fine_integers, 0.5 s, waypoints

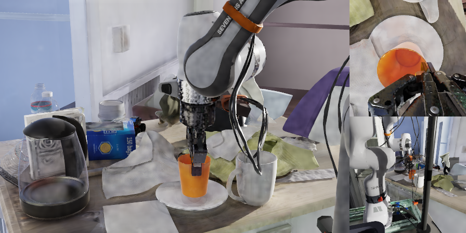R 299 -279 93, 1 -8 -100, -26 96 -8, 4. Camera 186 637 492, 17 -94 -29, -98 -17 0
29916,-27918,9299,4097,-31111,1311,355

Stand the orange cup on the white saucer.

30267,-28335,9132,4254,-31255,1755,0
